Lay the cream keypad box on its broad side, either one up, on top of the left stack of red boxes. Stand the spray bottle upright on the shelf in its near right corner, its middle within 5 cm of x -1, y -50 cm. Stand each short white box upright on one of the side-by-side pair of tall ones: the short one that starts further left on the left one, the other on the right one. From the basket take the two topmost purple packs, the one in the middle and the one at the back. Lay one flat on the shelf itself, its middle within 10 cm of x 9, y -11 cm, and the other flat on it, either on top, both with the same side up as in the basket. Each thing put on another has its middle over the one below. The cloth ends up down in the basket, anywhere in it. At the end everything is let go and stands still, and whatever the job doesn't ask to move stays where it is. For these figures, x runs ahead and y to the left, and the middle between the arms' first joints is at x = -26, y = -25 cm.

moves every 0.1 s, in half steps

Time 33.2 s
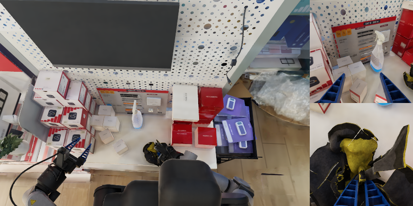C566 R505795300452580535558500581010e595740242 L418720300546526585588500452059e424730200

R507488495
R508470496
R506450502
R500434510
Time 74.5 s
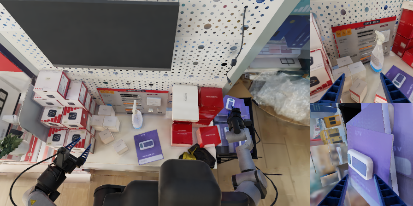C566 R631796369522557579485582445044e607729253 L418720300547526585588500452059e424730200

R505512465
R504512467
R505512468
R504506475
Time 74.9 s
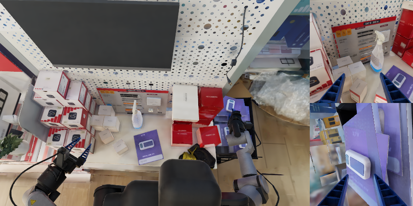C566 R631796364522557579485582445044e608730248 L418720300547526585588500452059e424730200

R504500483
R498484480497500500500
R492470475496498502500
R489474478496496502500
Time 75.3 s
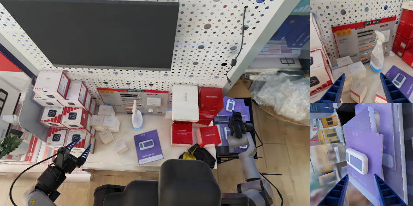C566 R630793360521560577485580442044e611729244 L418720300547526585588500452059e424730200

R491486485
R491496485497496500500
R494496488
R495496491497498500500
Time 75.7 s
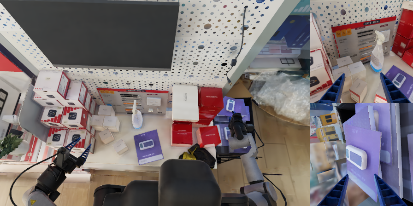C566 R628791358519561577486579441044e614727241 L418720300547526585588500452059e424730200

R492498491497498500500
R493496492497496500500
R495498491
R499498494
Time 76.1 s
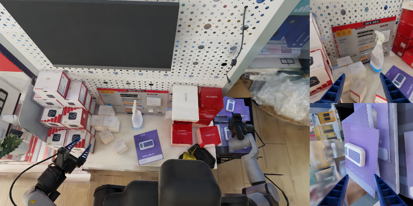C566 R627791356518562576487578439044e615726240 L418720300547526585588500452059e424730200

hold
hold
hold
R507498523503502500500
R514496547503504500500
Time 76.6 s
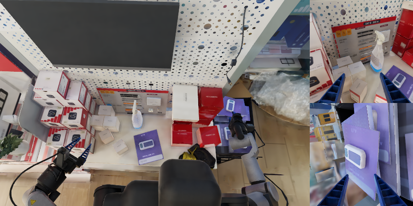C566 R629791358519562576486578440044e614727242 L418720300547526585588500452059e424730200

R514494565506504499500
R511492566506504499500
R506496546504504498500
R504498539
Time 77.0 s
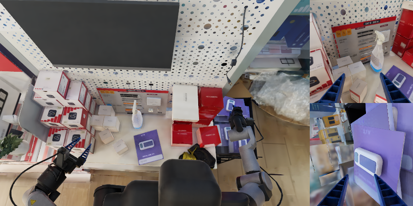C566 R631791369522560577486580442044e610726252 L418720300547526585588500452059e424730200

R505504535504502501500
R505502532
R501502518
R500508510
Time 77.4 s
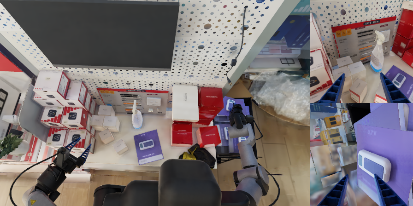C566 R633792373522558578485581444044e608725258 L418720300547526585588500452059e424730200

R497514507
R496516505
R496506505
R496506505
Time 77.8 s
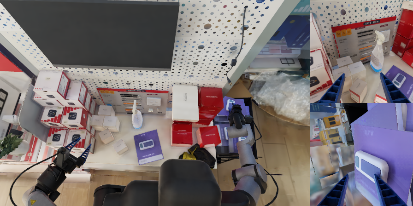C566 R633794374522558578485581444044e606725260 L418720300547526585588500452059e424730200

R495508506
R496510505
R496510505
R497510503
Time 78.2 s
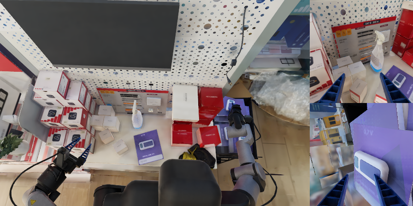C566 R633796375522558578485582444044e605725261 L418720300547526585588500452059e424730200

R496508502
R496506499
R496504499
R496504499
R496504499
R496504499
R497504497
R498504499
hold
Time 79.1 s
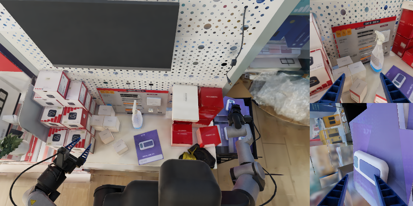C566 R632796375522558578485581444044e604725262 L418720300547526585588500452059e424730200

hold
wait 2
R500506497
R500510497
R499510489
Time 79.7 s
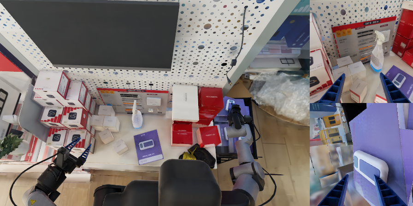C566 R632797375522558579485582444044e604725262 L418720300547526585588500452059e424730200

R499508479
R500510472
R505510468
R509510466
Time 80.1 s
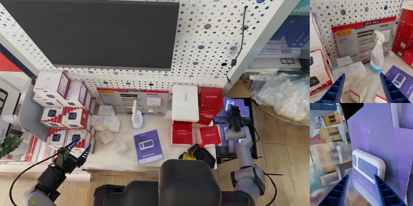C566 R630796372521557579485582445044e605728257 L418720300547526585588500452059e424730200

R510510465
R512510466
R511510468
R511510470
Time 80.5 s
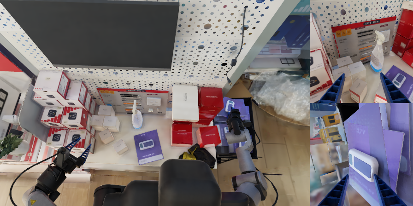C566 R630797367521557579485582445044e607729252 L418720300547526585588500452059e424730200

R511508470
R512500476
R512492482
R505474478
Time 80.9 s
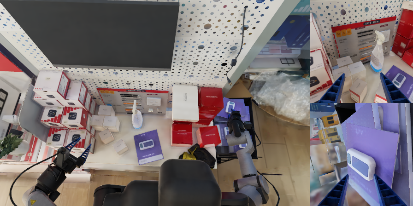C566 R630796363521559578485581443044e609730247 L418720300547526585588500452059e424730200

R497460472496498499500
R493466477497494500500
R494476485498494499500
R496490486
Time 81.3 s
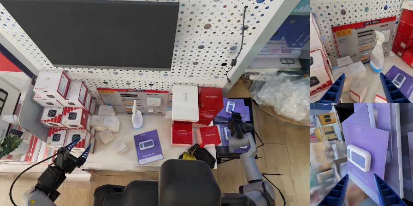C566 R628792358519562577485579440044e613728242 L418720300547526585588500452059e424730200

R496488492501496498500
R499486494501496498500
R501486496498496499500
R498488496
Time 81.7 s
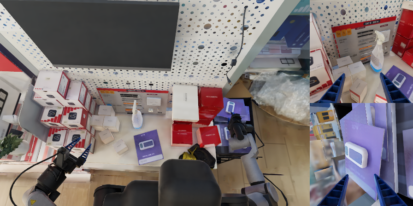C566 R626792356517563576487578439044e614727240 L418720300547526585588500452059e424730200

R500488497501496498500
R500488497
R503488500
R505488504
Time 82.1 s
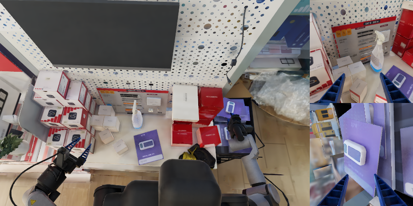C566 R625792355516563576488578438044e615727239 L418720300547526585588500452059e424730200

R506488505
R506488505
R508488506
R508488506
R503490505
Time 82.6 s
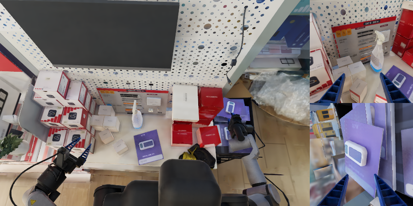C566 R626791355516563576488578439044e615726239 L418720300547526585588500452059e424730200

R502494504
R500496503
hold
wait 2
R510522500504502498500
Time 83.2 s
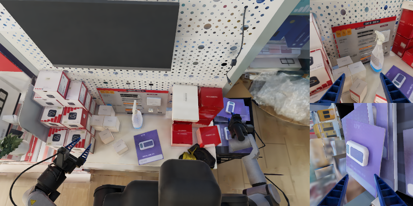C566 R626791356516561577488579440044e615727239 L418720300547526585588500452059e424730200

R518546497510502498500
R512562492504504501500
R509562492
R502538507
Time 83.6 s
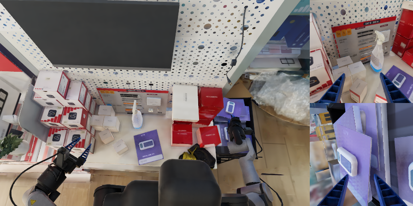C566 R629801355518559579488581443044e610730241 L418720300547526585588500452059e424730200

R500522516
R500510523
R501508524
R501506524
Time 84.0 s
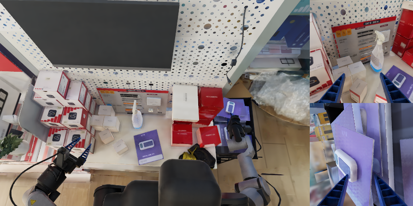C566 R630803360518559579487581443044e609730246 L418720300547526585588500452059e424730200

R501506521
R498506512
R499508502
R495510496
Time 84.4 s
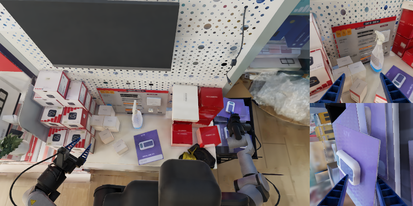C566 R630803362518558579488581443044e608729249 L418720300547526585588500452059e424730200

R495512493
R497510495500500500491
R498508493500500500491
R499504492503500500484
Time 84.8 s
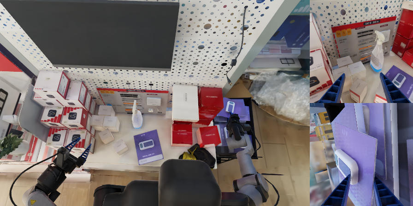C566 R630803362518558580488582444034e607730249 L418720300547526585588500452059e424730200

R498496490506500499488
R498488490510500498468
R499482489513502497471
R503474487514506498476
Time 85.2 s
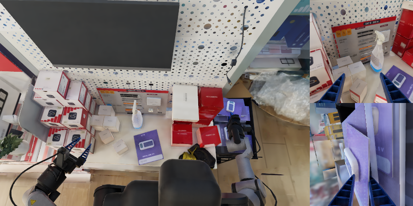C566 R630798362520550584490587451020e605733244 L418720300547526585588500452059e424730200

R506468487514508498479
R509454489514510498482
R510446490514510498485
R506466492508506499487
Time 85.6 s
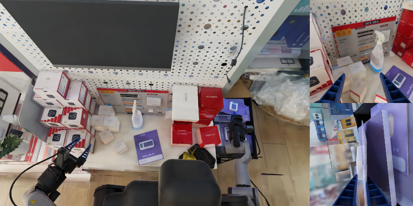C566 R632789361526541588489591461013e601738238 L418720300547526585588500452059e424730200

R502494494503502500488
R498504496500500500488
R498502499500500500488
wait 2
R500500497e500500497
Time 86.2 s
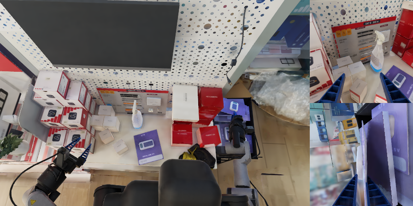C566 R632788360526540588489592462013e601738237 L418720300547526585588500452059e424730200

R499498494497500497490e507498495
R501494493494502498490e513492493
R500486490494502498490e522488489
R501482486495504496490e528484484
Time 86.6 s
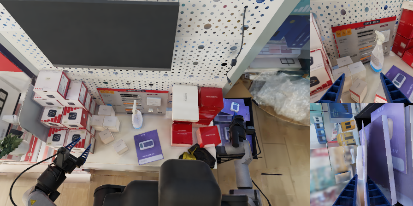C566 R632786358529543586489590459013e604736235 L418720300547526585588500452059e424730200

R502480481497506495490e532480482
R500476477497506495490e535478482
R500470474499508494490e536474480
R501464473503510493490e536472480
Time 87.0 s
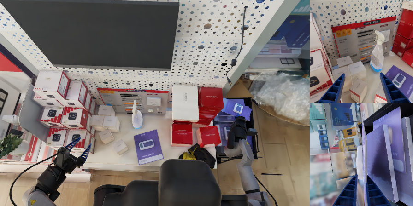C566 R634780353536542583488591459013e610732231 L418720300547526585588500452059e424730200

R497460472506510492490e533472481
R491458472509510495490e532472482
R490458474513508497490e528472484
R489462476514504498490e525474484
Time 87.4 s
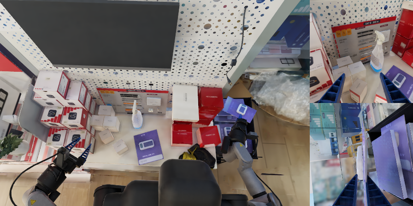C566 R633771348544534583488594469013e616726228 L418720300547526585588500452059e424730200

R489468478511504499490e521478486
R489476481508502499490e515484491
R490484490506500499490e509490495
R497496495e504496498
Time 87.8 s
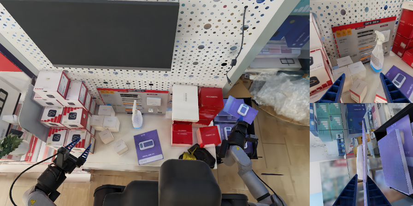C566 R631766346545529584487596474012e619723226 L418720300547526585588500452059e424730200

hold
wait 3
R498496470504496495490
R496492441505492491490
R499504450501494493490
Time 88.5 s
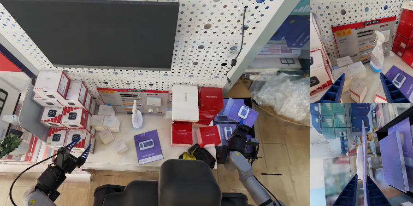C566 R631765339543525587492597476012e620721219 L418720300547526585588500452059e424730200

R496500451502494494490
R489492440506490492490
R489498424503490490490
R494502447501494493490
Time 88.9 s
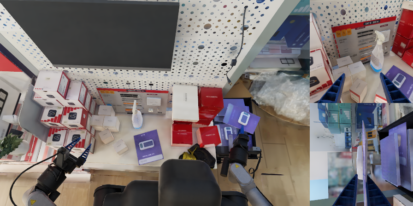C566 R628764328539519590500598480012e620718208 L418720300547526585588500452059e424730200

R489500450501492496490
R481494441505488494490
R479500427503488493490
R487504449501492496490
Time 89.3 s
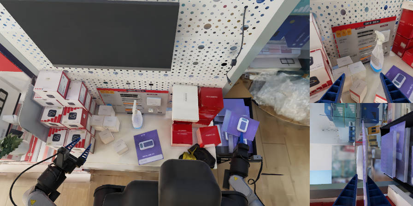C566 R624762317532514594505598483013e619713199 L418720300547526585588500452059e424730200

R482502452501492496490
R470496445505486494490
R464502433502484494490
R479506452500492497490
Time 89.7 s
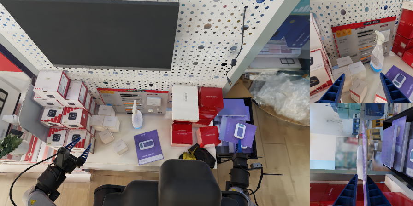C566 R618761306524510597510599487013e619707193 L418720300547526585588500452059e424730200

R473504457501490498490
R458498453504484498490
R453506444501482496490
R470506461500490497490
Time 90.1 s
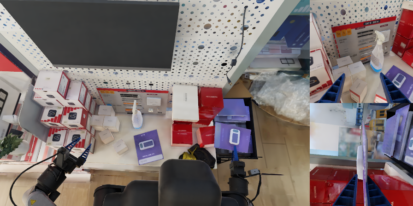C566 R610760298514507599513599491013e620703190 L418720300547526585588500452059e424730200

R465508467500488500490
R449502461502482501490
R443506456500482500490
R463506470500488500490
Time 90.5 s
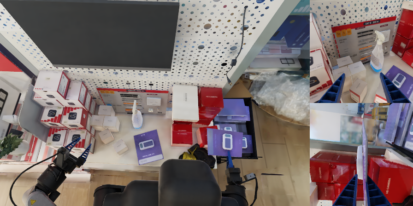C566 R600761291502506600514599494013e620701190 L418720300547526585588500452059e424730200

R458506476500486500490e513494518
R443506475500482500490e517496524
R430506475500478503490
R456504485502486501490
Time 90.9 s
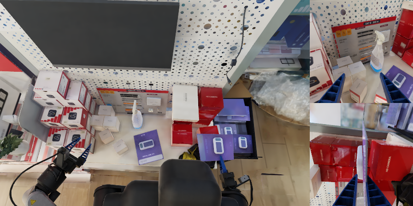C566 R588761286489505599514599496013e622700193 L418720300547526585588500452059e424730200

R456504490502484501490
R439504490500480503490e513508526
R429508489500476503490e513512531
R451504494502484501490
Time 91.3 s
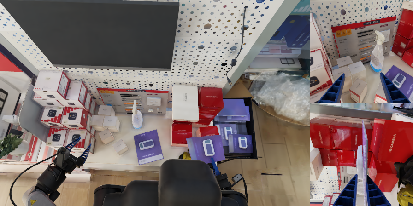C566 R577762284476504597512599499013e624702196 L418720300547526585588500452059e424730200

R452506502500484500490
R437508505499478502490
R427504508500474503490e512520543
R457500506502484501490e511512537
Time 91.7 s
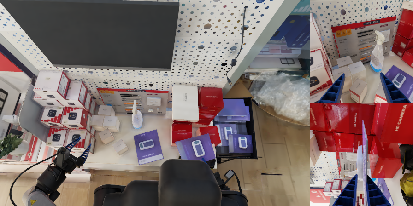C566 R564764284462505592512599500013e625705201 L418720300547526585588500452059e424730200

R457502512502484501490
R441508516500478500490
R431508522502474501490
R433506526502474501490e508524557
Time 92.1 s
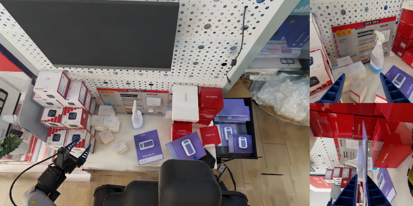C566 R552765287447504585511599502013e626708208 L418720300547526585588500452059e424730200

R433508529501474498490e507522567
R432506533500474497490
R461502523501486498490
R458500523500486500490
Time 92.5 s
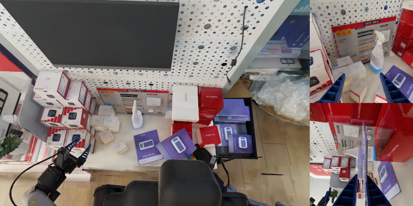C566 R541767292435506576512599503013e626712218 L418720300547526585588500452059e424730200

R443510526497480497490e500514564
R436504535500476497490e497516580
R454502525500482497490
R451502520497488497490
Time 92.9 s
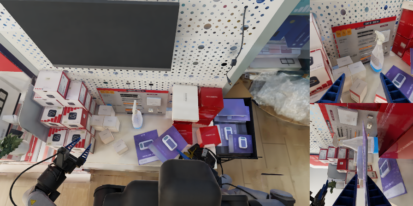C566 R530769296426509567514599502013e626714229 L418720300547526585588500452059e424730200

R436508515491486495490
R427498518493484497490e485514557
R453494516497490497490e491506552
R448500494493494497490
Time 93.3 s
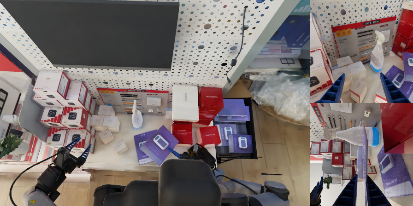C566 R519770299421516559518598498013e623718235 L418720300547526585588500452059e424730200

R438508481485498493490
R434504477483500496490
R460498486489502501490
R482494493492502504490
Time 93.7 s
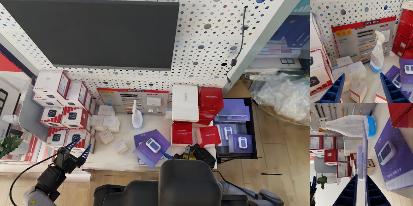C566 R509772295421524557522597490012e618725228 L418720300547526585588500452059e424730200

R480524487491504498490
R468544476490506497490
R473540476488502498490
R488532493
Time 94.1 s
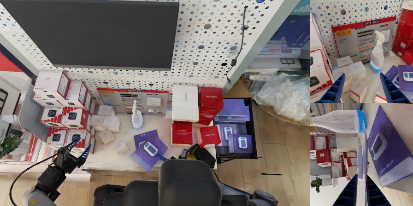C566 R504778291423528557523596484012e614729227 L418720300547526585588500452059e424730200

R497538500
R500544500497502495490
R503542500493502489490
R499532502489500488490
